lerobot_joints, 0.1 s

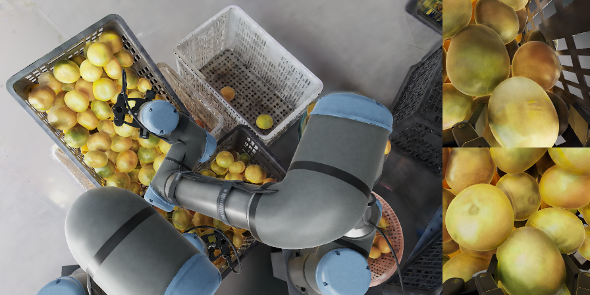R joints -31 -119 -111 -13 77 -24, 508 155 421, 43 28 -86, 90 -24 37, 63. L joints -137 -123 -156 10 80 25, 59 -2 235, -11 -13 -98, -95 -28 15, 81. Camera 93 5 1332, 30 -9 -95, -10 -99 6
{"right_j1.pos": -31.0, "right_j2.pos": -118.6, "right_j3.pos": -110.7, "right_j4.pos": -12.9, "right_j5.pos": 77.0, "right_j6.pos": -24.2, "right_grip.pos": 72, "left_j1.pos": -137.0, "left_j2.pos": -122.7, "left_j3.pos": -155.9, "left_j4.pos": 9.9, "left_j5.pos": 80.1, "left_j6.pos": 25.5, "left_grip.pos": 93}

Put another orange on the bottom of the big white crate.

{"right_j1.pos": -30.7, "right_j2.pos": -118.5, "right_j3.pos": -110.6, "right_j4.pos": -13.5, "right_j5.pos": 76.5, "right_j6.pos": -24.1, "right_grip.pos": 27, "left_j1.pos": -136.9, "left_j2.pos": -122.3, "left_j3.pos": -155.9, "left_j4.pos": 9.7, "left_j5.pos": 80.1, "left_j6.pos": 25.5, "left_grip.pos": 93}
